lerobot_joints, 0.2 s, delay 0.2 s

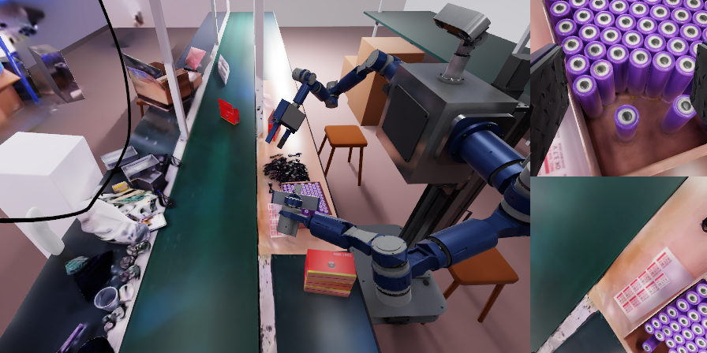R joints -68 52 82 -124 59 89 87, 467 -242 239, 50 43 -75, -58 -48 -66, 85. L joints 7 73 23 -69 34 -46 -95, 393 11 148, -18 -69 -70, -97 25 0, 49. Camera 542 711 887, -3 -75 -66, -100 3 0
{"right_j1.pos": -67.8, "right_j2.pos": 51.7, "right_j3.pos": 82.2, "right_j4.pos": -123.9, "right_j5.pos": 58.6, "right_j6.pos": 89.4, "right_j7.pos": 86.6, "right_grip.pos": 99, "left_j1.pos": 6.5, "left_j2.pos": 72.5, "left_j3.pos": 23.4, "left_j4.pos": -68.7, "left_j5.pos": 33.9, "left_j6.pos": -46.1, "left_j7.pos": -94.9, "left_grip.pos": 57}

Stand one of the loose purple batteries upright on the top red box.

{"right_j1.pos": -67.8, "right_j2.pos": 51.7, "right_j3.pos": 82.2, "right_j4.pos": -124.0, "right_j5.pos": 58.5, "right_j6.pos": 89.4, "right_j7.pos": 86.6, "right_grip.pos": 100, "left_j1.pos": 11.8, "left_j2.pos": 76.7, "left_j3.pos": 24.3, "left_j4.pos": -61.1, "left_j5.pos": 32.5, "left_j6.pos": -45.8, "left_j7.pos": -90.2, "left_grip.pos": 57}
